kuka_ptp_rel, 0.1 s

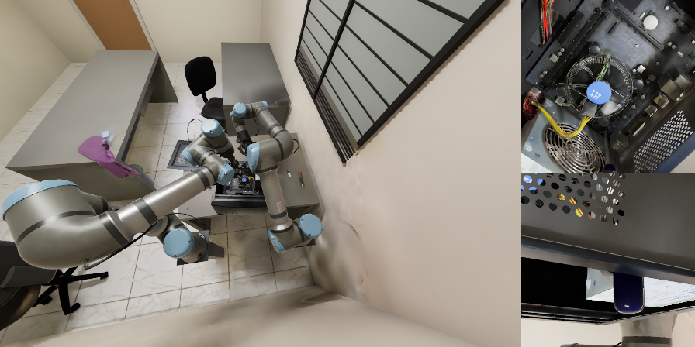R joints 104 -36 46 -36 -93 -4, 493 -69 234, -85 -27 -46, 32 -95 -4, 37. L joints 41 -100 117 -120 -93 -171, 394 48 335, 11 -18 -98, 85 53 0, 12. Camera -110 5 1075, 48 -12 -87, -13 -99 6

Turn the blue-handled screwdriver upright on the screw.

R: PTP_REL {A1 -0.19, A2 -1.26, A3 2.14, A4 -1.99, A5 0.24, A6 -0.01}
R: GRIP(37.2)
L: GRIP(12.0)
